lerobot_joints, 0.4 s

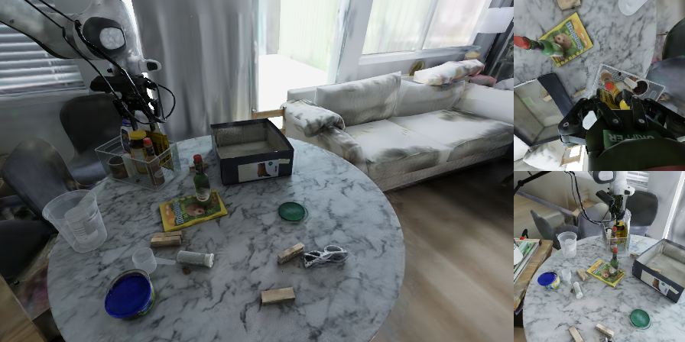R joints 12 19 6 -102 -2 123 -13, 617 185 222, 0 0 -100, -51 86 0, 55. Camera 216 -545 561, 67 48 -56, 58 -82 0
{"j1.pos": 11.7, "j2.pos": 19.0, "j3.pos": 5.6, "j4.pos": -102.1, "j5.pos": -2.4, "j6.pos": 122.5, "j7.pos": -13.4, "grip.pos": 63}

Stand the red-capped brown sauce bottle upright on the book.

{"j1.pos": 11.4, "j2.pos": 19.5, "j3.pos": 5.9, "j4.pos": -103.3, "j5.pos": -2.6, "j6.pos": 124.3, "j7.pos": -13.2, "grip.pos": 63}
